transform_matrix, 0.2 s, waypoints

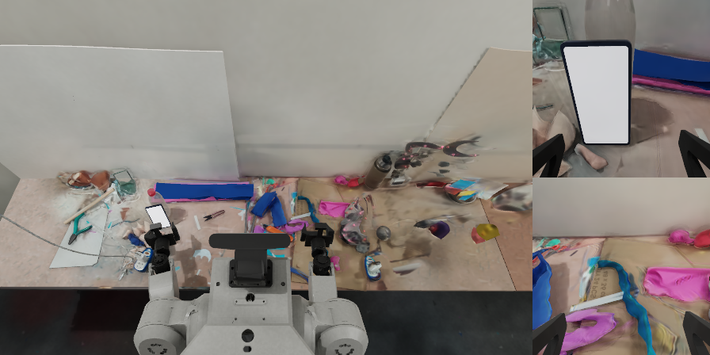R 452 -246 151, 94 -1 -35, -1 -100 -1, 89. L 445 427 126, 90 24 -36, 26 -96 1, 89. Camera -93 -32 1436, 52 0 -85, 2 -100 1
right matrix: 0.352 -0.014 0.936 0.452 -0.018 -1.000 -0.008 -0.246 0.936 -0.014 -0.352 0.151; gripper: 0.089
left matrix: 0.350 0.265 0.899 0.445 0.103 -0.964 0.244 0.427 0.931 0.007 -0.365 0.126; gripper: 0.089

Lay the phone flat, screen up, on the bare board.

left matrix: 0.349 0.274 0.896 0.445 0.099 -0.962 0.256 0.438 0.932 -0.001 -0.363 0.126
